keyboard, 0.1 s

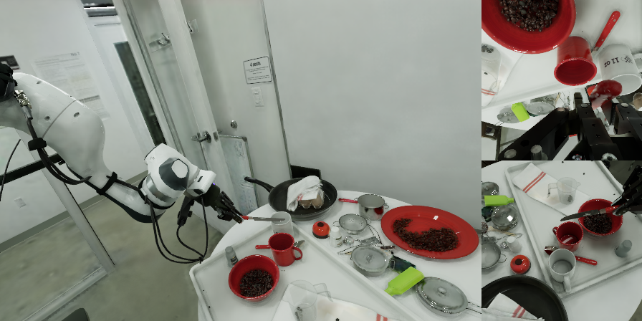R -114 464 634, 54 84 4, -8 0 100, 15. Camera 684, -9 39 92, 97 23 0

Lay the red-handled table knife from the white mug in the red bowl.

> a3 f8 s9 l3 x15
